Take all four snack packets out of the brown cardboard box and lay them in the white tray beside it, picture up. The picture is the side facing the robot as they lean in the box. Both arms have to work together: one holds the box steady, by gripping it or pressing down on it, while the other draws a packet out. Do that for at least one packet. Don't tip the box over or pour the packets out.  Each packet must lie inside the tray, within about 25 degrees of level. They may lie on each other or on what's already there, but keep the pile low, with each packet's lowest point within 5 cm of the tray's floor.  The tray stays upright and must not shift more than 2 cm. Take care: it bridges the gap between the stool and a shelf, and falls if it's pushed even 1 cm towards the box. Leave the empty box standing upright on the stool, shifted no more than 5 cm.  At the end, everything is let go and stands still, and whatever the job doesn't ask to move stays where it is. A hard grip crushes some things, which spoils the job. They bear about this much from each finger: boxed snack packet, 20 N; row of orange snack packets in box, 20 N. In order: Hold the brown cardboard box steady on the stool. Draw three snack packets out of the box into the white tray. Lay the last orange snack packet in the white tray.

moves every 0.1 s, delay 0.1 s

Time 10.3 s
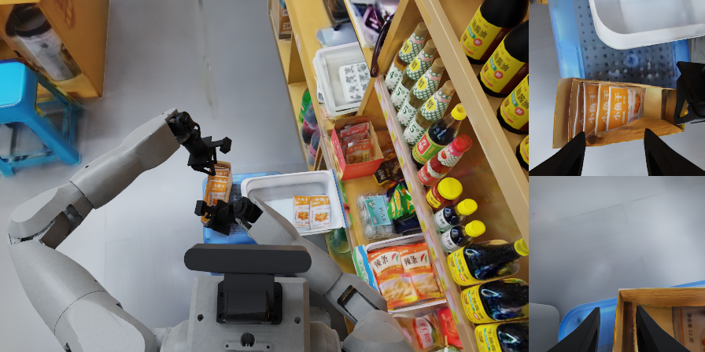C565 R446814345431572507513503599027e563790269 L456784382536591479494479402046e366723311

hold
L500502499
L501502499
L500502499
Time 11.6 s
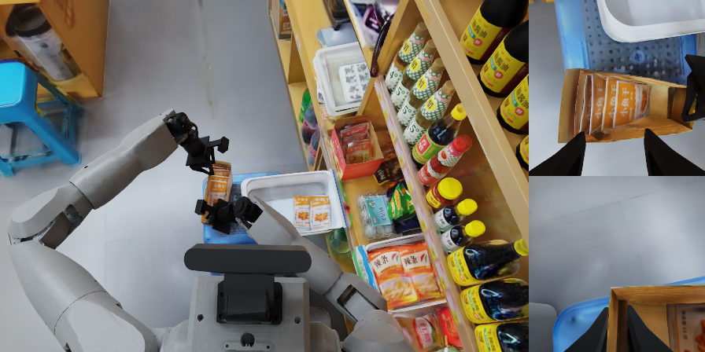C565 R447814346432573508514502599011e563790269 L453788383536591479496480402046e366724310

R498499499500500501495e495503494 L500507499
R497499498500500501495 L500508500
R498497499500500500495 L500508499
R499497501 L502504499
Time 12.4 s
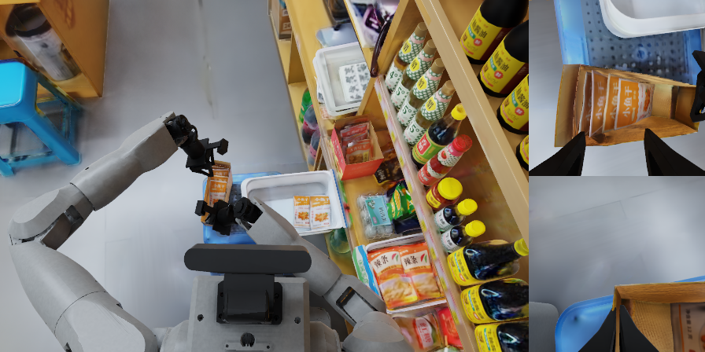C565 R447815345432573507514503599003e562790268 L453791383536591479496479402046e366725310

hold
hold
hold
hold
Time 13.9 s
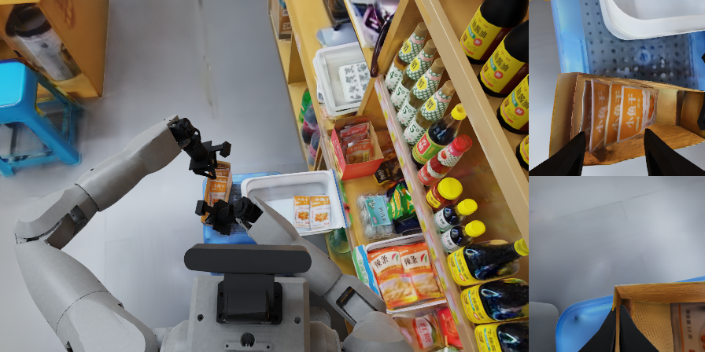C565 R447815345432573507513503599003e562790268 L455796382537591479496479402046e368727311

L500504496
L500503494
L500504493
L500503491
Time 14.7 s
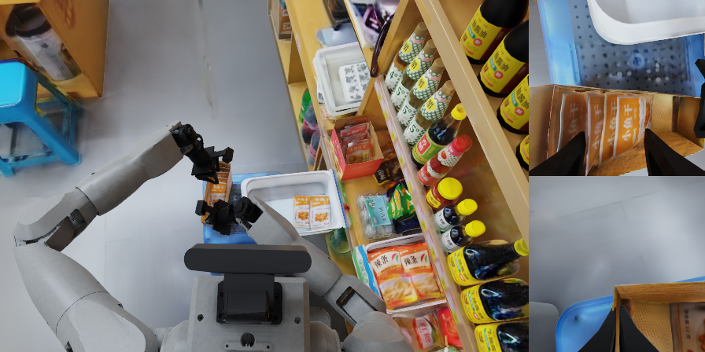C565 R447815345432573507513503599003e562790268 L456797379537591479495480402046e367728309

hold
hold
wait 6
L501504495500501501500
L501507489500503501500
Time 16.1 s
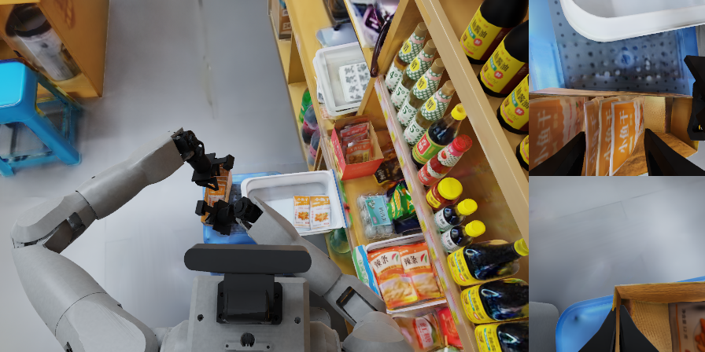C565 R447815345432573507513503599003e562790268 L456801373535591477490479403046e366728308

L502503496
L501503495500502500500
L500503494500502500500
L500504493500503500500
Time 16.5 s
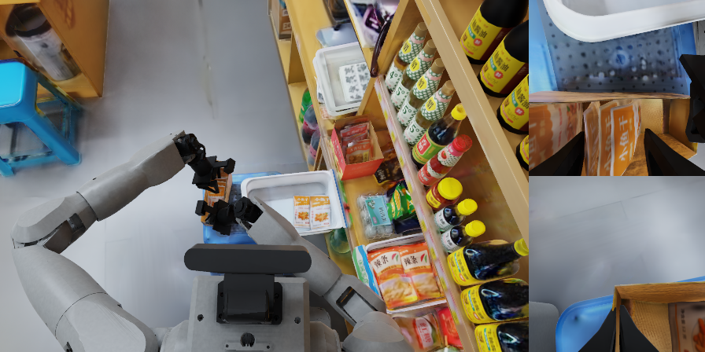C565 R447815345432573507513503599003e562790268 L457802371534591476488479403046e366729307

L499503493
L499503496
hold
hold
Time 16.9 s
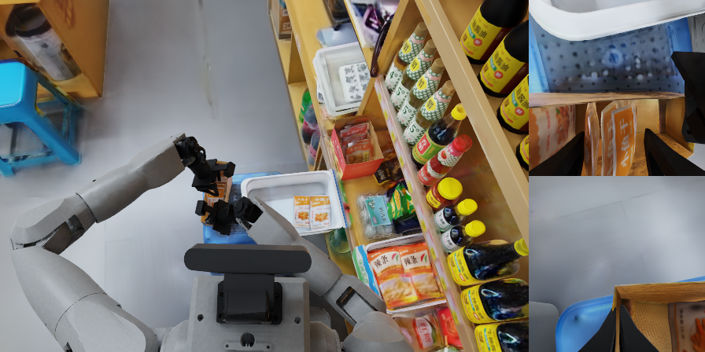C565 R447815345432573507513503599003e562790268 L457802370534591476487479403046e365729307

hold
L500500500500501499495
L500500500500501500495
L500500500500500500492
L500500500500500500492
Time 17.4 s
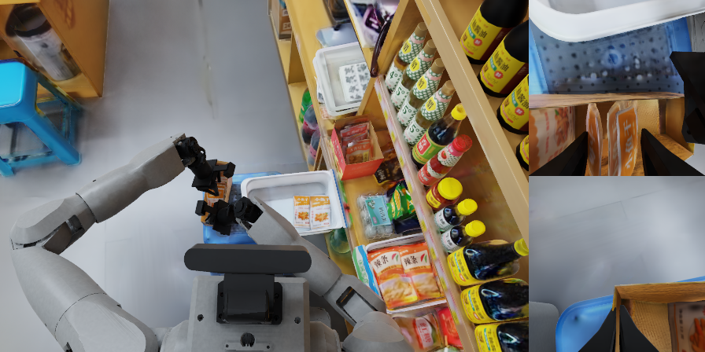C565 R447815345432573507513503599003e562790268 L457803370534591475486479403039e365729307

L501500500500500500492
L500500501500500500492
L501500501500500500492
L500500501500500500493
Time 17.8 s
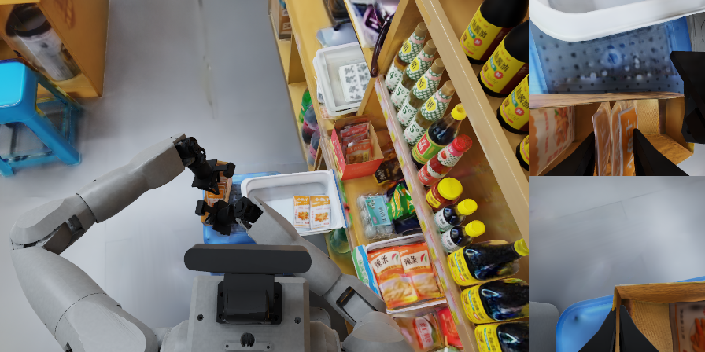C565 R447815345432573507513503599003e562790268 L457802369534591475485479403027e365729307

L500500500500500500495
hold
hold
L500500501500500500506
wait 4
L500498501
L500495501
L500491500
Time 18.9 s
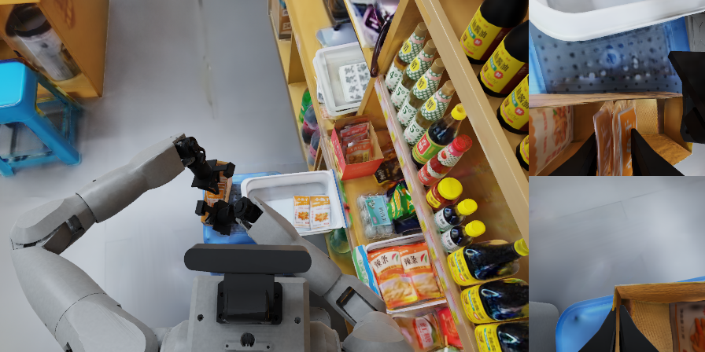C565 R447815345432573507513503599003e562790268 L457802369534591474486478404025e365729307

L500487500
L501488503506500499500
L501491507512500498500
L501492509515501498500
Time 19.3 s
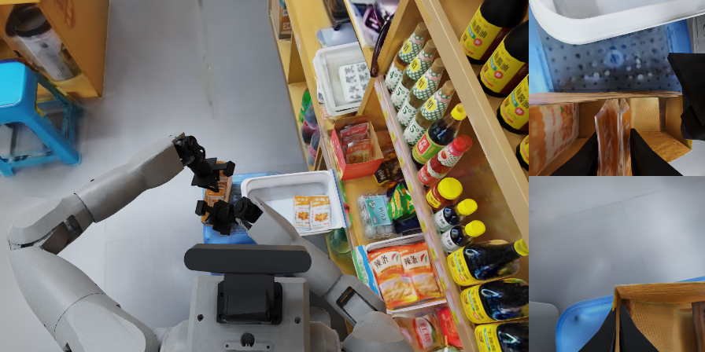C565 R447815345432573507513503599003e562790268 L457799372534592483486487402024e363728305

L501494509515501498500
L503494508515501497500
L503493507514501497500
L502490506508501498500
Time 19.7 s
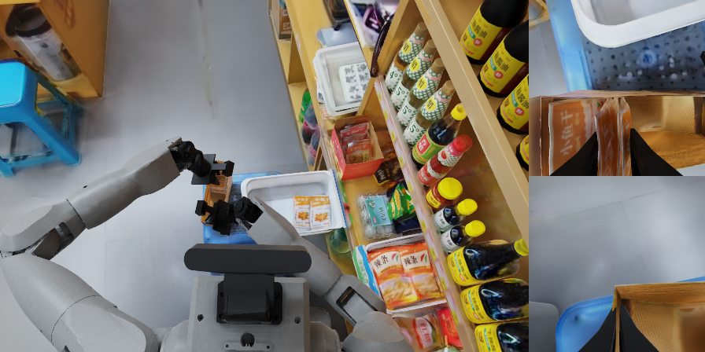C565 R447815345432573507513503599003e562790268 L458797377537593504485510402024e360727302

L502486509504500499500
L503479511
L503474512
L502475507
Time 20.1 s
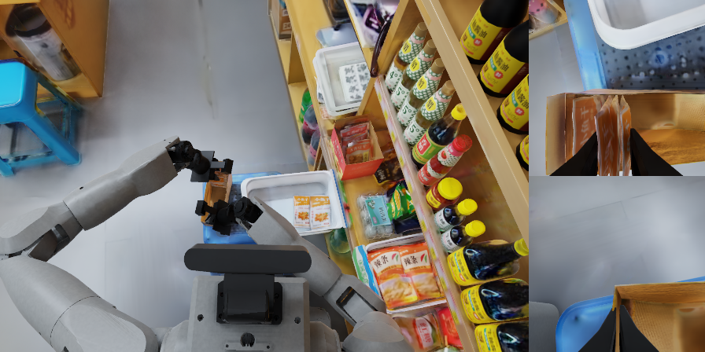C565 R447815345432573507513503599003e562790268 L457791380538592507485513402024e359725301

L502477502
L501465495497500500500
L502450490494501500500
L501439493494500500500
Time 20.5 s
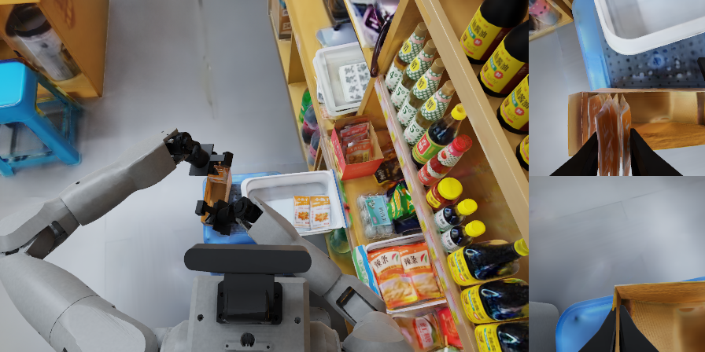C565 R447815345432573507513503599003e562790268 L458780378537593502485508402024e359721303

L500437497494500500500
L500462497496500500500
L501485500
L501499498
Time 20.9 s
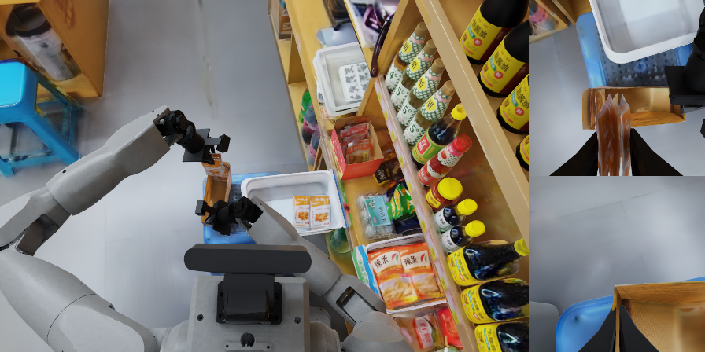C565 R447815345432573507513503599003e562790268 L458762380537593500486506401024e358715305

L501503494
L501500496
L501500497
L501499498
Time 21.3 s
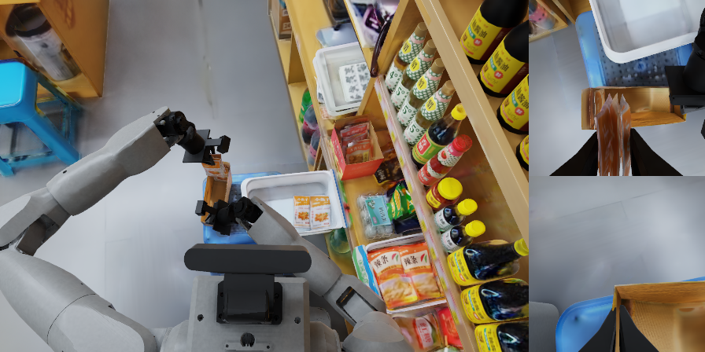C565 R447815345432573507513503599003e562790268 L458764378537593498485504401024e358715306

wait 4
L506501498498505501500
L512501497497509502500
L521501499497515504500
L530501498497518504500
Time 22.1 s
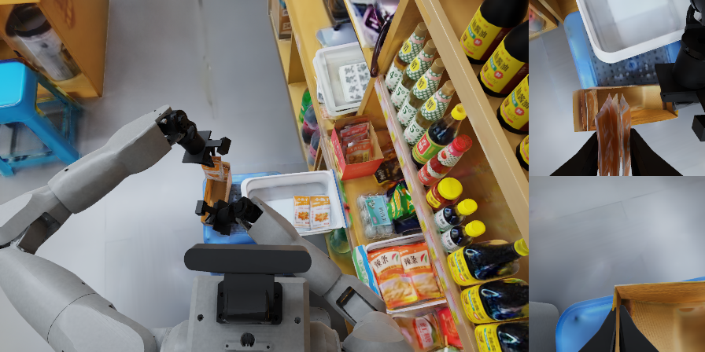C565 R447815345432573507513503599003e562790268 L459765376533594490476498403024e361714309

L533501496496520504500
L531501497495520504500
L529501499496519505500
L530502498496519505500
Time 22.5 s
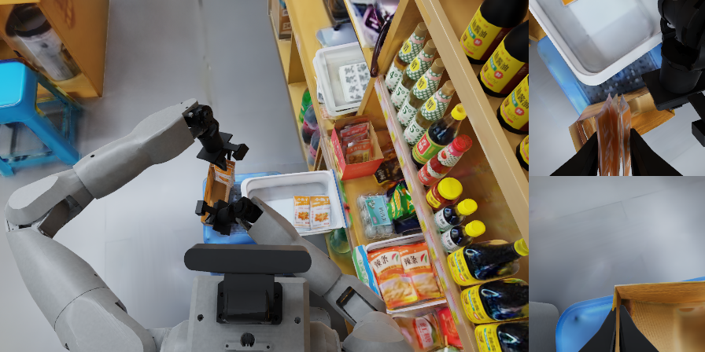C565 R447815345432573507513503599003e562790268 L470766374522594475451489413024e372713320

L531502496495519504500e535483531
L531502496495519504500e536480531
L530498499496519504500
L532496500497520504500
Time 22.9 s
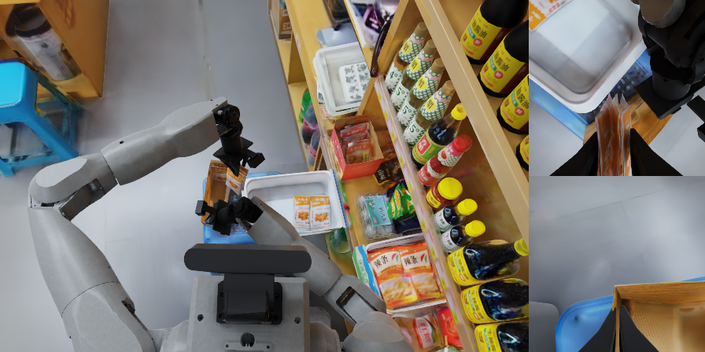C565 R447815345432573507513503599003e562790268 L479768371507593464432478430024e386709330

L532500497496520504500
L531503495495520505500e544489523
L530504495495519505500e545488521
L530501496495519505500
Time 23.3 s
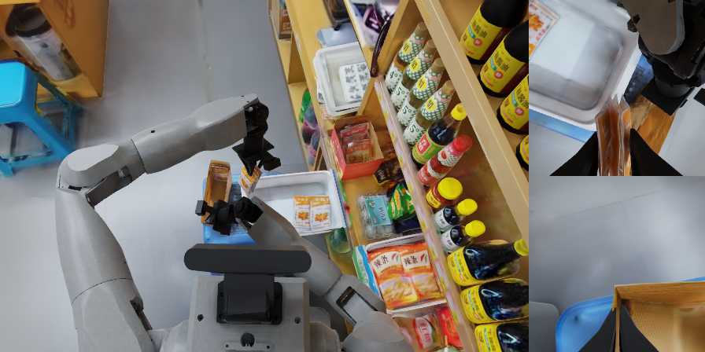C565 R447815345432573507513503599003e562790268 L489770368490590457418468452024e402706339

L532501498496519504500
L531506497496519505500
L527517498497515505500
L525523500498511504500
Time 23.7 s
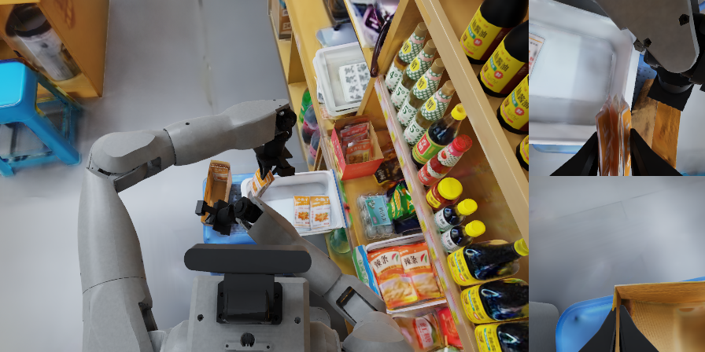C565 R447815345432573507513503599003e562790268 L499773367474586456412460475024e419701344

L520527500498508503500
L513533499498505504500
L510534499499502503500
L507532500
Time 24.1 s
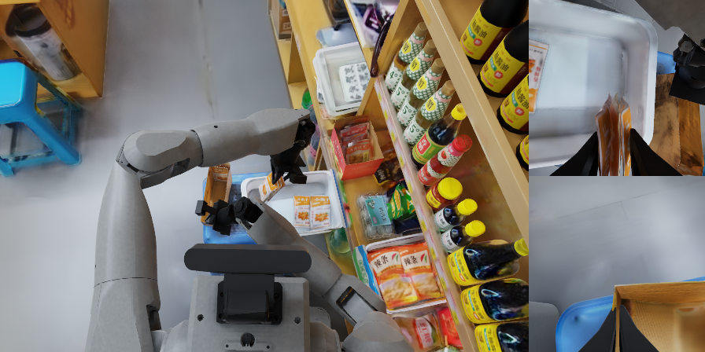C565 R447815345432573507513503599003e562790268 L506784367467584456412456482024e431704345

L505520500
L503516500499501501500e508516498
L503515502e509517497
L505516501
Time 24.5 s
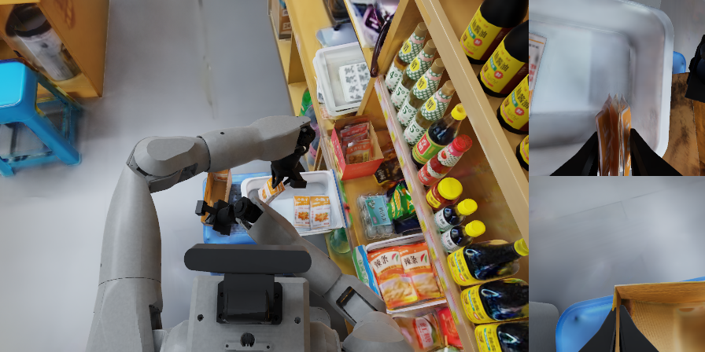C565 R447815345432573507513503599003e562790268 L506791368466583456413455482024e434709345

L505515497499501501500
L504511499
L503509500
L502508501
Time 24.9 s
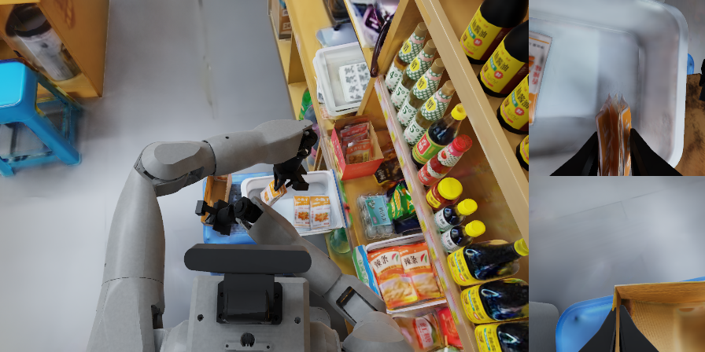C565 R447815345432573507513503599003e562790268 L507796367466582455413454483024e436713344

L502509501
L502509501500500501500
L502508499
L502505499
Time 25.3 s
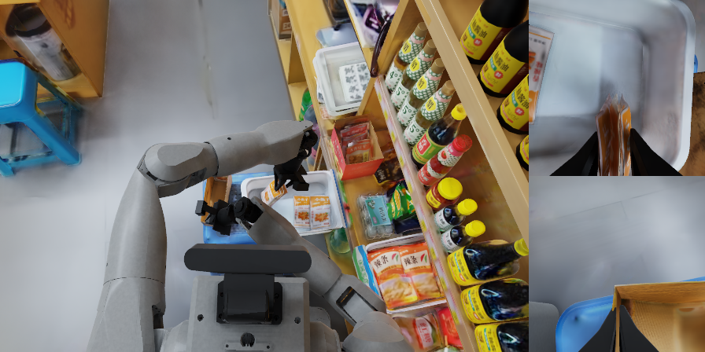C565 R447815345432573507513503599003e562790268 L508798368465582455413453482024e438714344

L502502500
hold
hold
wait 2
L502502501504503501540
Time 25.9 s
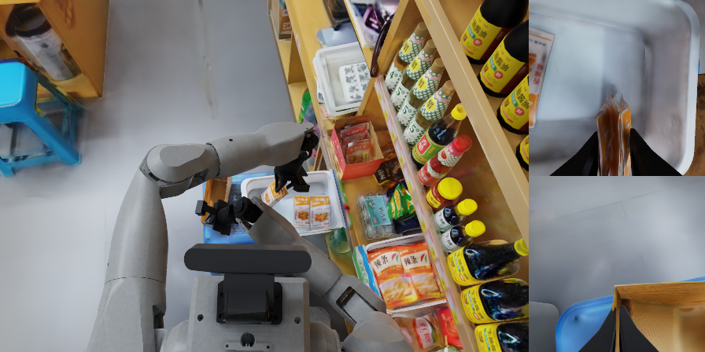C565 R447815345432573507513503599003e562790268 L508799367465582455413453483024e438715344

L502503502507504502540
L509510502510506502536e505514496
L516516503511506502516e512522494
L519525500510506502506
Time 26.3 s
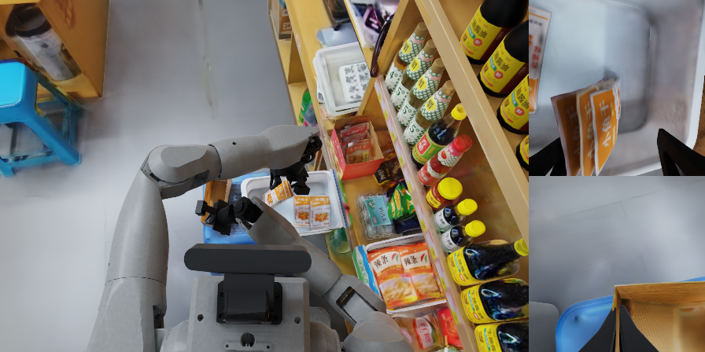C565 R447815345432573507513503599003e562790268 L510801372460587471413454482071e441718343

L517529497509506502500
L513527501510506502500e514524491
L510524502511506503500e510529489
L515518499505502500500
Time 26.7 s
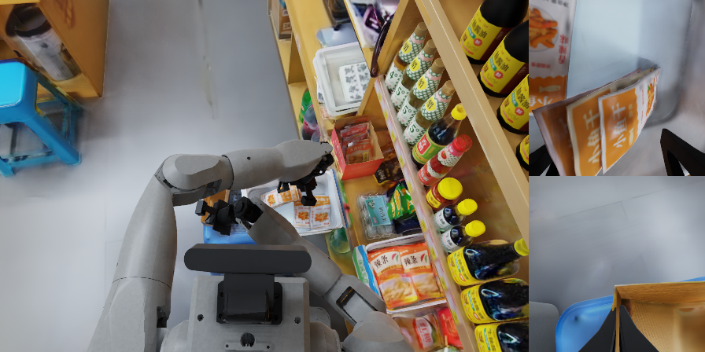C565 R447815345432573507513503599003e562790268 L517810373455589489413454483072e447725340

L519511498
L522499503500499498500
L525491505501501497500e515511494
L517480502499500494500e499508497
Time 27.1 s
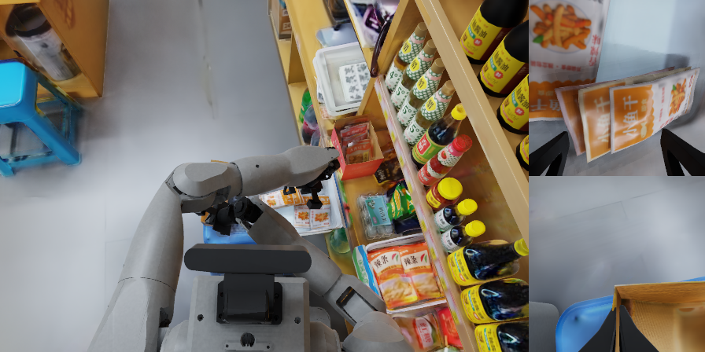C565 R447815345432573507513503599003e562790268 L524812373457590490412455482072e451730338

L506477498495497492500
L496466495493497490500
L488454502495496489500
L487444505496496488500
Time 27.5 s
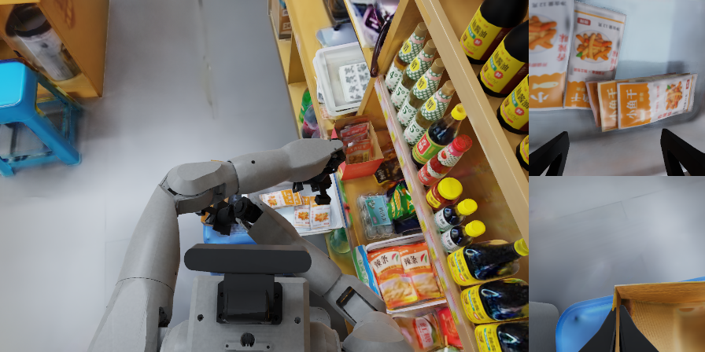C565 R447815345432573507513503599003e562790268 L527799370470593481407467484072e446728339

L488444504495496488500e462463513
L491469502497498494500e477471509
L493486505
L497497503
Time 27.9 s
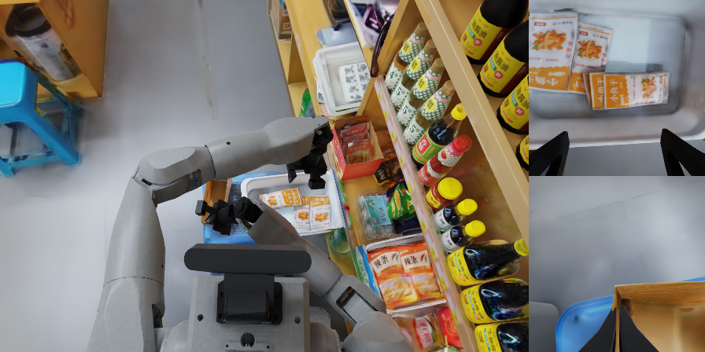C565 R447815345432573507513503599003e562790268 L523784373481595476405476481072e436719342

L500502497
L500501497
hold
hold
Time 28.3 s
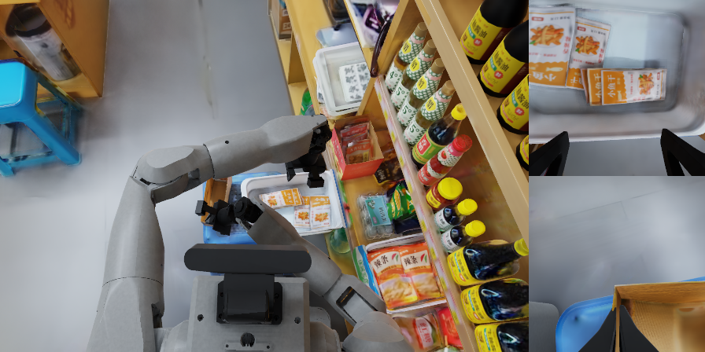C565 R447815345432573507513503599003e562790268 L523784372480595476405476482072e435719343

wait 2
L499500501500499499500e498501500
L498501501500498499500e496501499
L496502500499497498500e493502499
L495503500499496497500e490503498
L490504502499494497500e485504498
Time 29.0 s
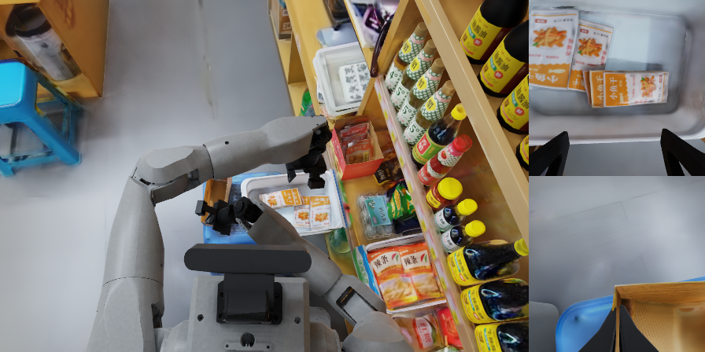C565 R447815345432573507513503599003e562790268 L524785371483595475405477480072e434719342

L488504503499493496500e481505497
L487504502499492495500e478506496
L485505502498491494500e475507495
L483506503498490494500e473507494
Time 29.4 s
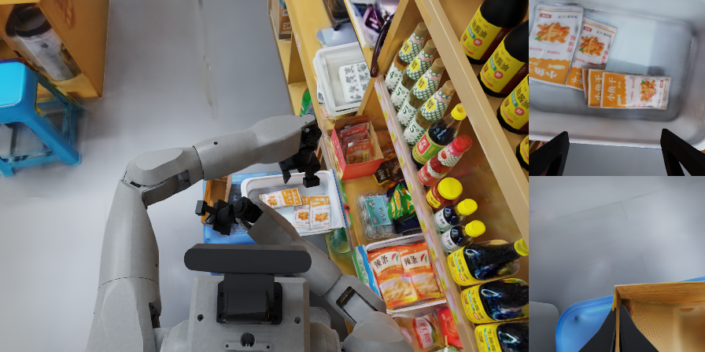C565 R447815345432573507513503599003e562790268 L520786372492596473406484470072e426721341

L480505504499488494500e471507492
L479504504499487494500e469507491
L478504504499487494500e467507490
L476505506499487494500e467507488
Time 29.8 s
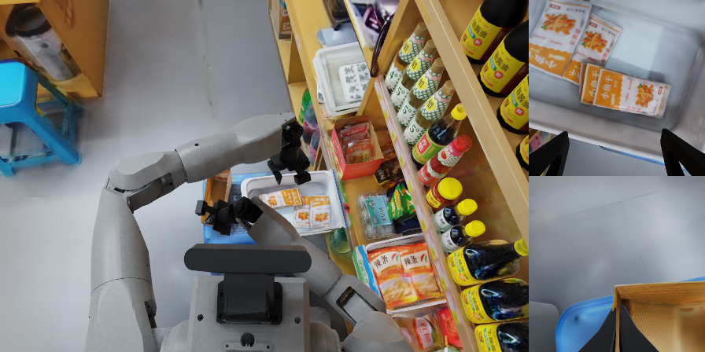C565 R447815345432573507513503599003e562790268 L513788374505596471411491455072e415724338

L474505506499486494500e465507487
L472504506500485494500e463506485
L470504507501485494500e462506483
L469503507501485494500e463505482
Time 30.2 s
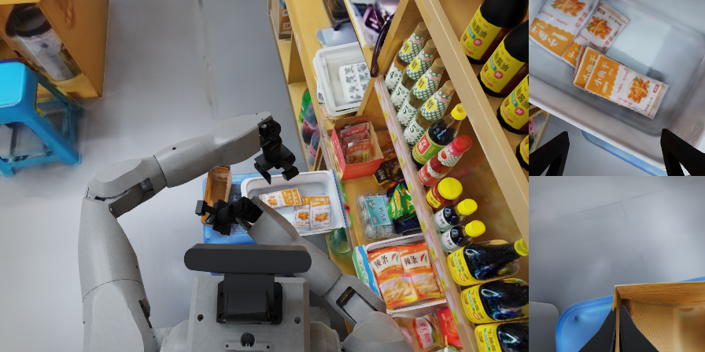C565 R447815345432573507513503599003e562790268 L505789376519595474421499439072e403726333

L467503507501485495500e463505481
L466502507501485495500e464504479
L465501507501484496500e465503478
L464501507501484496500e466502478
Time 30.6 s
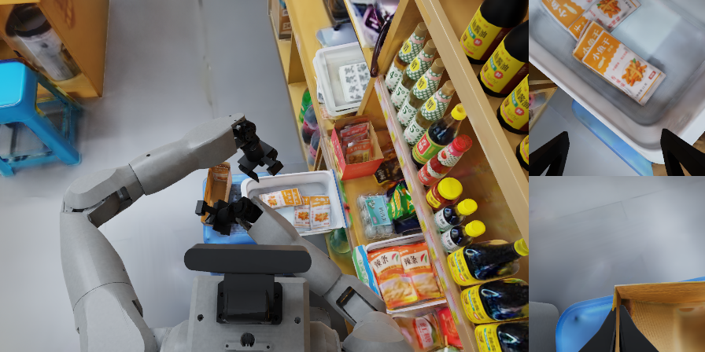C565 R447815345432573507513503599003e562790268 L493789380531593481436506424072e389727326

L463501507502485497500e467501477
L463500506502486497500e468500476
L463500506502486498500e469499476
L463499505502486498500e471498476
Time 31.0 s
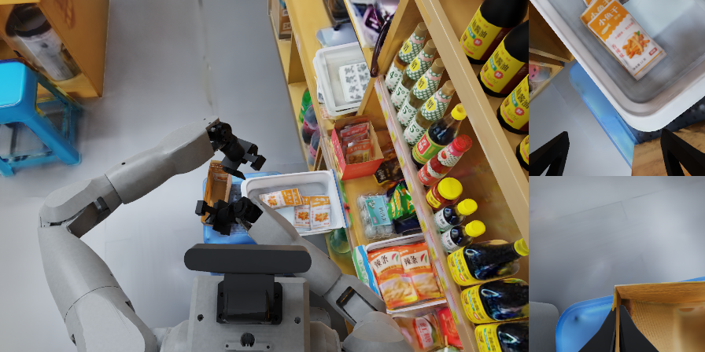C565 R447815345432573507513503599003e562790268 L481788383538592491453511413072e377728318

L463499504503487499500e472497476
L464498503503488499500e474497477
L466498503502488500500e477497478
L469498502502489500500e480496480
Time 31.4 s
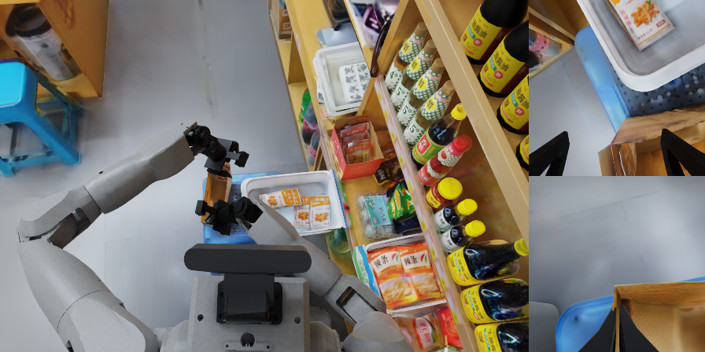C565 R447815345432573507513503599003e562790268 L468787385540591502468516406072e367727310

L471499501502490500500e481496481
L474498500502492500500e483496482
L476498501502493500500e486497484
L479498501502494500500e488497486
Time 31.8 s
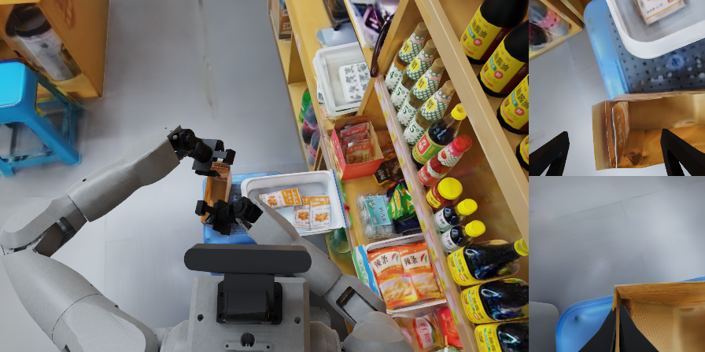C565 R447815345432573507513503599003e562790268 L458786386540591509479519404072e361725304

L483498500501495500500e490497489
L488499500501496500500e493498492
L493499500e496499495
L497499500e498499498
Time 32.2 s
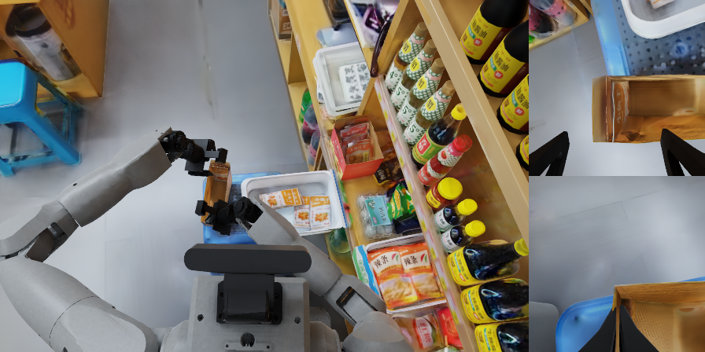C565 R447815345432573507513503599003e562790268 L454786386539591513484521403072e358725301

hold
hold
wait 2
L500505501500498500460
L502510501499498500460
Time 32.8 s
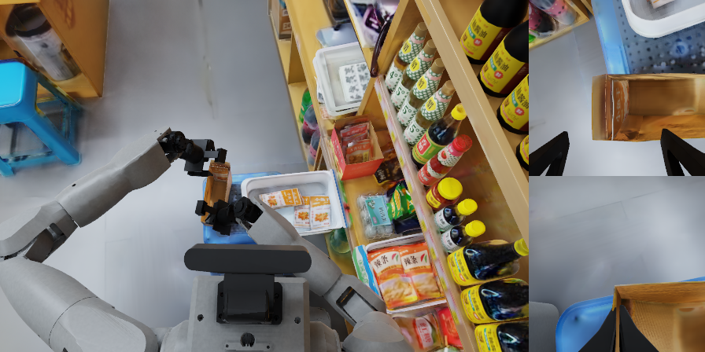C565 R447815345432573507513503599003e562790268 L454786387540591514485521403058e358725300

L503509500499499500471
L501508500499499500491
L502508499
L502507500
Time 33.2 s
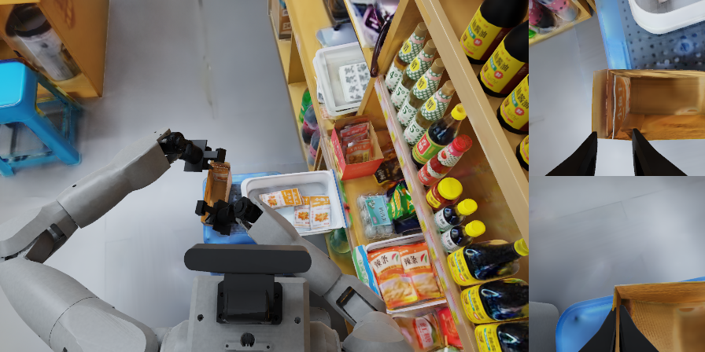C565 R447815345432573507513503599003e562790268 L453788387539591514487521403028e358725300

L501508499
L501508500
L501508500
L502508500
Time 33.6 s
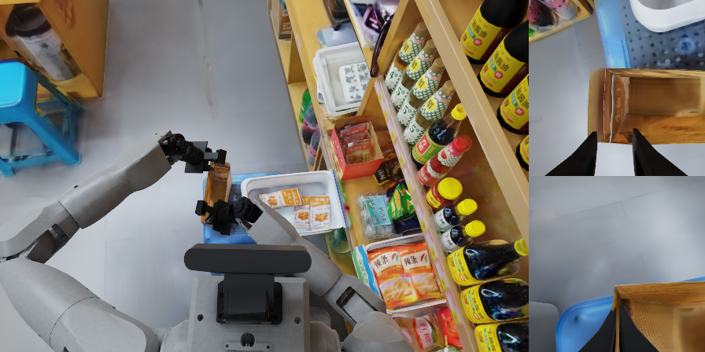C565 R447815345432573507513503599003e562790268 L453791387539591514488520403028e358726300

L502505500
L502502500
hold
hold
